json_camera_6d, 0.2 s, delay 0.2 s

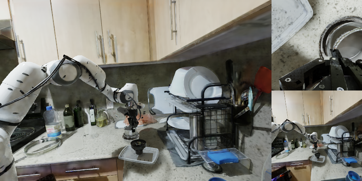R -18 291 966, 4 99 14, -48 -10 87, 3. Camera 481, -7 -99 -11
{"arm": {"position": [-0.018, 0.291, 0.966], "rotation": [-0.874, 0.099, -0.475, -0.484, -0.103, 0.869], "gripper": 0.003}}

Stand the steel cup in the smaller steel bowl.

{"arm": {"position": [-0.017, 0.295, 0.967], "rotation": [-0.872, 0.119, -0.474, -0.486, -0.102, 0.868], "gripper": 0.022}}
